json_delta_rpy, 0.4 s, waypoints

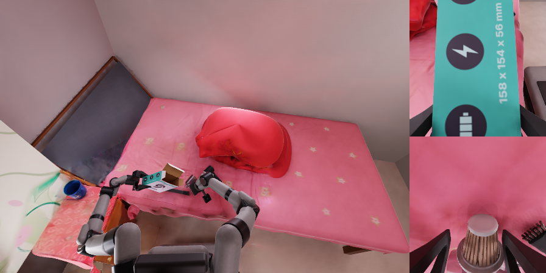R 457 -57 25, 25 15 -96, -56 83 -1, 53. L 453 225 144, 5 -93 -37, -100 -2 -7, 57. Camera -41 -69 1214, 62 -3 -79, -3 -100 2

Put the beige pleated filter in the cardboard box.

{"right": {"position": {"x": -3.7, "y": 2.1, "z": -5.9}, "rotation": {"roll": 0.4, "pitch": 0.0, "yaw": 0.1}, "grip": 0.45}, "left": {"position": {"x": -0.1, "y": -0.2, "z": -0.2}, "rotation": {"roll": 0.1, "pitch": -0.4, "yaw": 0.1}, "grip": 0.58}}
